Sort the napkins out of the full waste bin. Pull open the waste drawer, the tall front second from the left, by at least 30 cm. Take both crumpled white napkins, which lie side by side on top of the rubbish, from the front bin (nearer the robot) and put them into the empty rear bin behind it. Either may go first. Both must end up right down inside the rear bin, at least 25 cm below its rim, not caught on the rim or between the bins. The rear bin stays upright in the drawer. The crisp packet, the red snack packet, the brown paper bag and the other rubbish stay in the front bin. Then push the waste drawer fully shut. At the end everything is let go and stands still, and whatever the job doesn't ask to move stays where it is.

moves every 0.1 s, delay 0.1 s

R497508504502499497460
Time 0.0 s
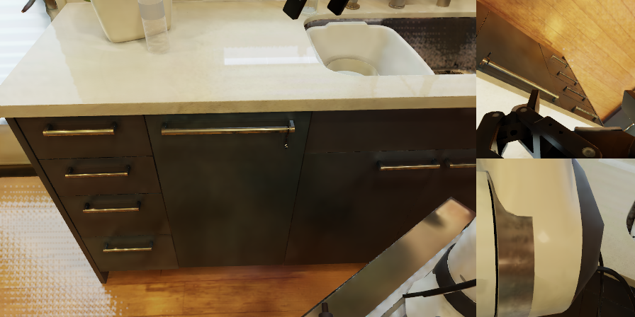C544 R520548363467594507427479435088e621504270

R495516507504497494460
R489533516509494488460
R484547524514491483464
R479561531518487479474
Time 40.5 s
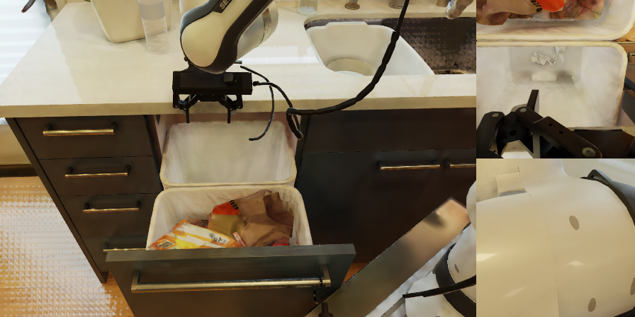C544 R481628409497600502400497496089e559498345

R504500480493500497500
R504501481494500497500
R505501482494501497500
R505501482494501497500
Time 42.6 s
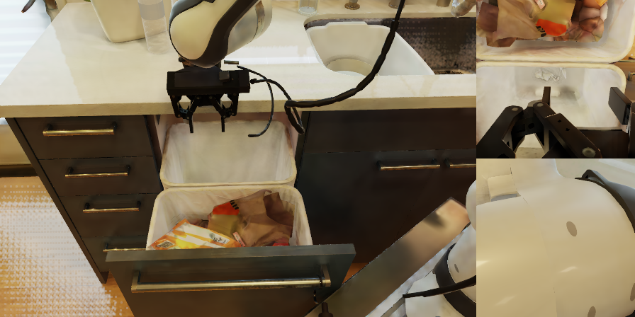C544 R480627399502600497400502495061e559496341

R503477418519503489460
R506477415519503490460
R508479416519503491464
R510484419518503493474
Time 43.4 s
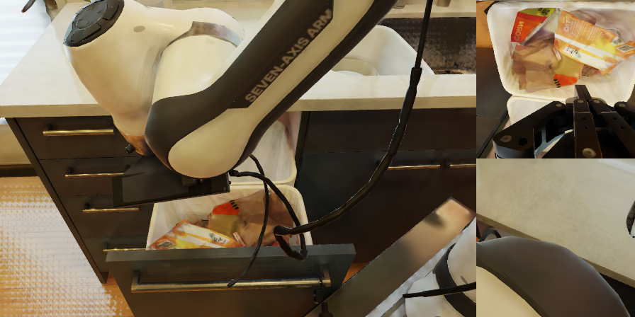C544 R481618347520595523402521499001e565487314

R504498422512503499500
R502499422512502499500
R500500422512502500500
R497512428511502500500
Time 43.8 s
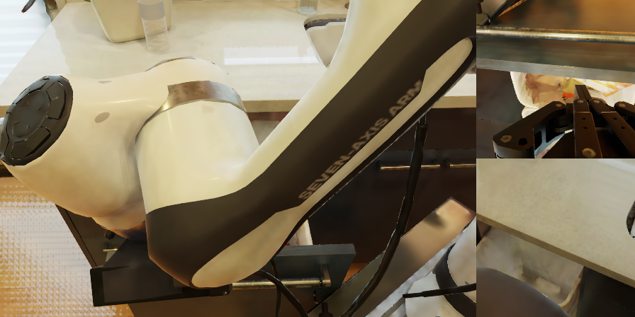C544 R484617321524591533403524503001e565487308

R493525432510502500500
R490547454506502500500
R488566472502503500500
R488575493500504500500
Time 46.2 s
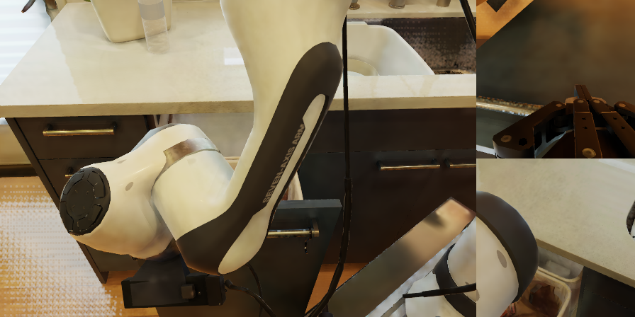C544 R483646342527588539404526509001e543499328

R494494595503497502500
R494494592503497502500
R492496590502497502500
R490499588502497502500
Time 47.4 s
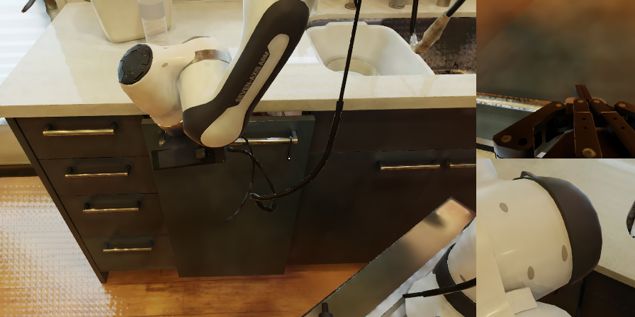C544 R483643404527587540404526510001e545505345

R488507526501497502500
R488507522501497502500
R489507522501497502500
R489507523501497502500
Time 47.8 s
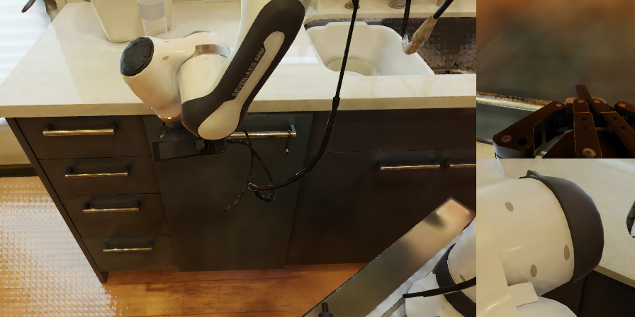C544 R482643409527587540404526510001e545506347

R490506525501497502500
R490505527501497502500
R491505530501497502500
R491504528502497502500
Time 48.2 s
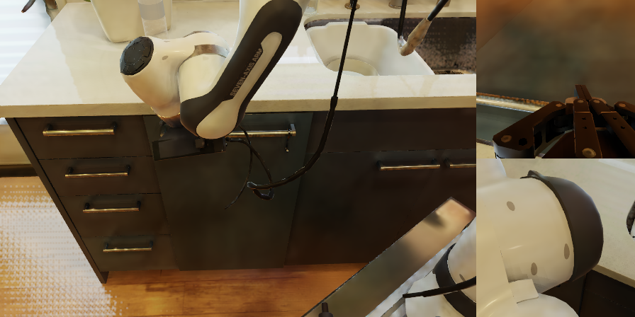C544 R482644410527588540404526509001e544507348

R491504525502497502500
R491504521502497502500
R492504518502497502500
R492504517502497502500
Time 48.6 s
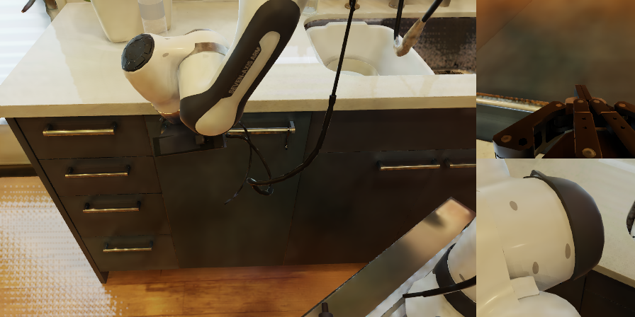C544 R482644413527588540404526509001e544508349

R492504516501497502500
R492504516501497502500
R492503515502497502500
R493502513502498502500
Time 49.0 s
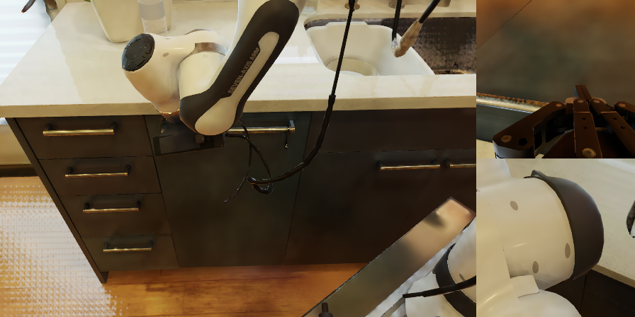C544 R481644414527588540404526508001e544508349

R494500511
R496498510
R497497510
R497496509
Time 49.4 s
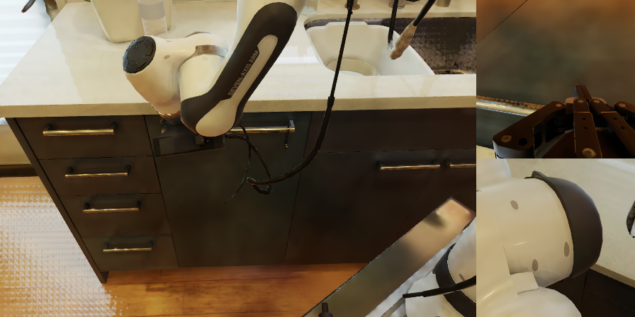C544 R480646414526588540403525507001e543509350

R498496509
R498496509
R498495509
R498495509
R498495509
R498495509
R498495509
R498494500
R498492491
R498482472502500501540
R499473454502500501540
R501456442501501501540
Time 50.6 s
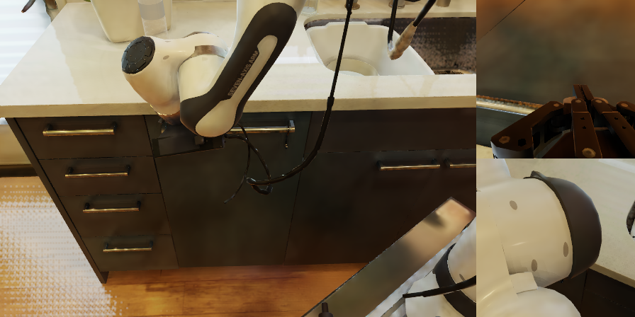C544 R479645414525588541403524506009e544508349

R507445433501502500540
R515448436500503499540
R520456442499503498540
R523475454499503497540
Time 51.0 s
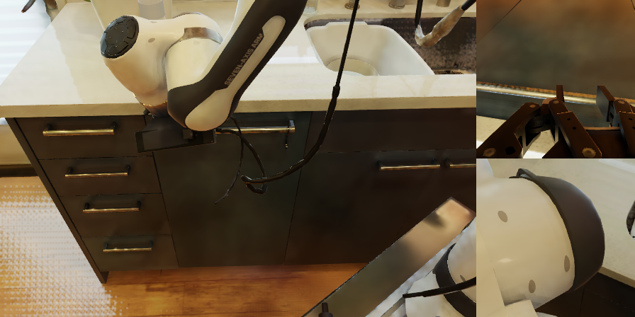C544 R474630404521588544402521505045e547501341

R524490464498503496539
R522501470497503496530
R520505473497503496520
R518506474497503497512
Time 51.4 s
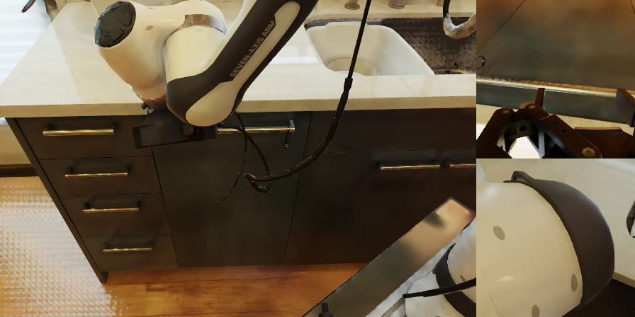C544 R476625400521587545402521505081e551497336

R517505475497503497500
R514503478498502497500
R510499484
R505497491
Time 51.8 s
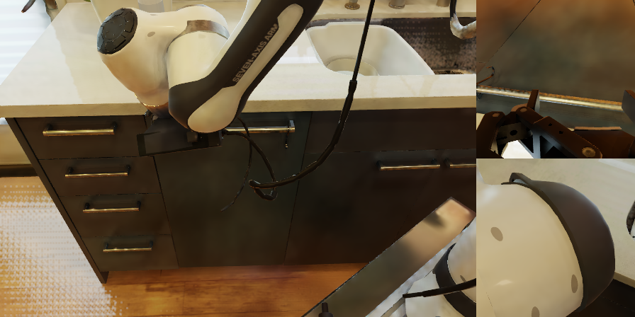C544 R479627396524588542403524506088e552496335

R502497497
hold
R499501502
R498502502
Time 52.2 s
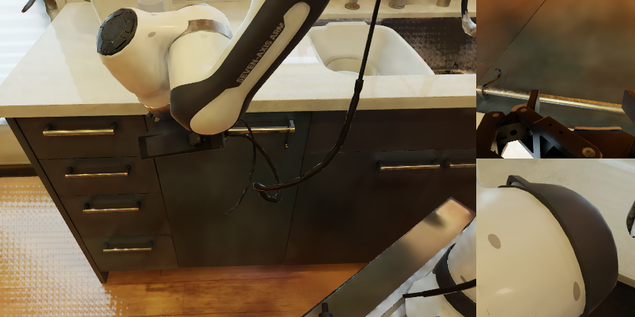C544 R481625394525587542403524507088e553495333

R498503502
R498503502
R498503502
R498503502
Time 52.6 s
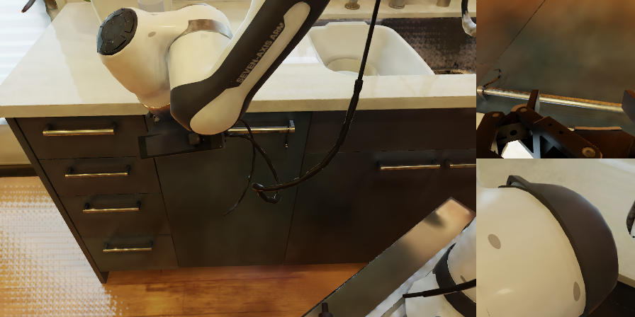C544 R481626394525587542403524507088e553495333

R498503502
R498502502
R498502502
R498502502
R498501502
R498501502
R498500502
R498500502
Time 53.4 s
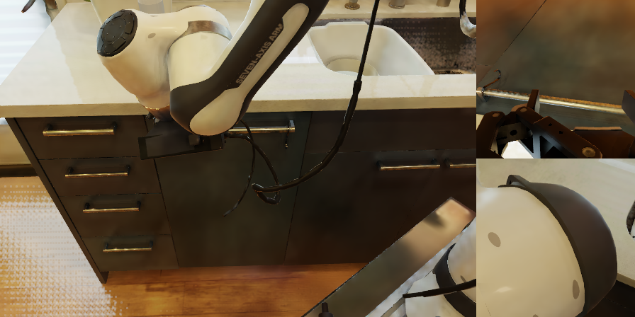C544 R481626394525587542403524507088e552495334

R498500501
hold
hold
hold
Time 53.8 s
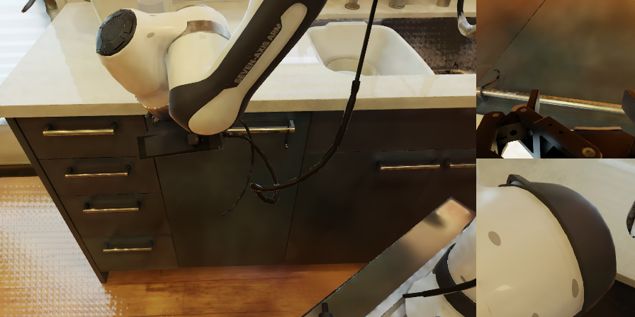C544 R480626394525587542403524507088e552496334

hold
hold
hold
hold
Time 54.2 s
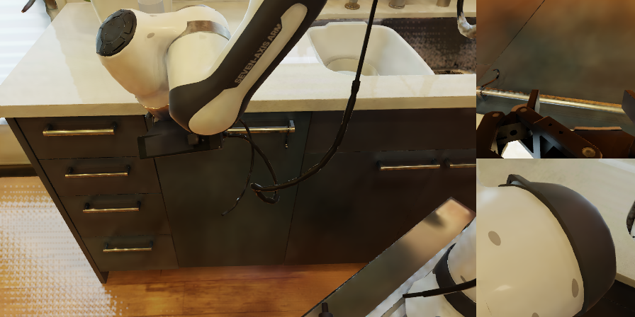C544 R480626394525587542403524507088e552496334

hold
hold
hold
hold
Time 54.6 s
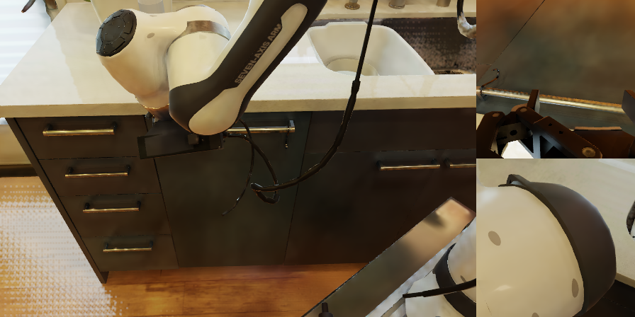C544 R480626394525587542403524507088e552496334

hold
hold
hold
hold
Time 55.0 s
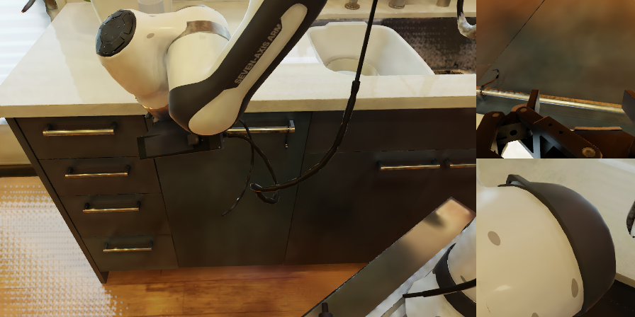C544 R480626394525587542403524507088e552496334

done
